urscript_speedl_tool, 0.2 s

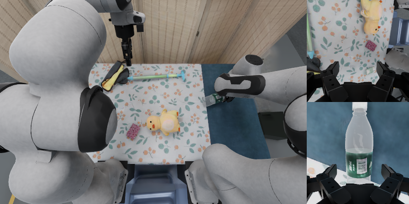R 405 788 378, 0 100 0, 37 0 -93, 85. L -117 525 434, 3 91 -42, 6 -42 -90, 72. Camera 873, -1 92 39, 100 1 0

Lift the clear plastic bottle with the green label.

speedl(in_tool([-0.003, 0.001, 0.087, 0.00, 0.00, 0.00]), a=5) # right
rq_move(0) # right
speedl(in_tool([0.000, 0.000, 0.000, 0.00, 0.00, 0.00]), a=5) # left
rq_move(39) # left
